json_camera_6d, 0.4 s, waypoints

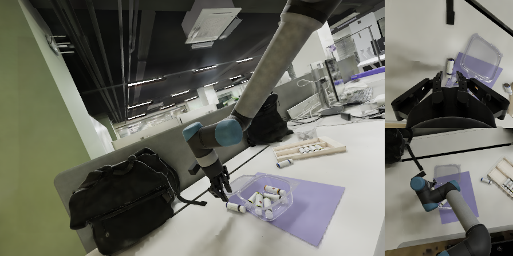R 134 256 529, 47 86 18, 51 -43 74, 38. Camera 404, -37 -93 -6
{"arm": {"position": [0.134, 0.256, 0.529], "rotation": [-0.723, 0.255, 0.642, 0.508, -0.432, 0.745], "gripper": 0.038}}

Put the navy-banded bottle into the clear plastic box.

{"arm": {"position": [0.161, 0.310, 0.540], "rotation": [-0.722, 0.256, 0.643, 0.509, -0.432, 0.744], "gripper": 0.038}}
